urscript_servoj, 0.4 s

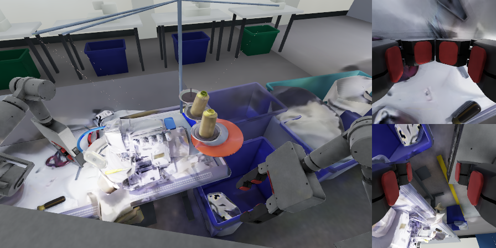R joints 136 -88 60 99 51 -119 -36, 432 -180 86, -2 37 -93, -100 -4 1, 106. L joints -128 -64 106 -67 -30 101 17, 552 613 -3, -1 0 -100, -39 -92 0, 1. Torso joints 578. Base. Head 8 45. Camera 134 7 774, 70 9 -71, 14 -99 1
servoj([2.3808, -1.5429, 1.0485, 1.7235, 0.8928, -2.0817, -0.6301]) # right
rq_move(0) # right
servoj([-2.2325, -1.1149, 1.8465, -1.1736, -0.5290, 1.7615, 0.3007]) # left
rq_move(253) # left
set_torso([0.578])
set_base([0.000, 0.000, 0.0000])
set_head([0.1409, 0.7844])

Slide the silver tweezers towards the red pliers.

rq_move(1) # right
servoj([-2.2595, -1.1164, 1.8596, -1.1185, -0.5183, 1.7038, 0.3224]) # left
rq_move(255) # left
set_head([0.1395, 0.7842])
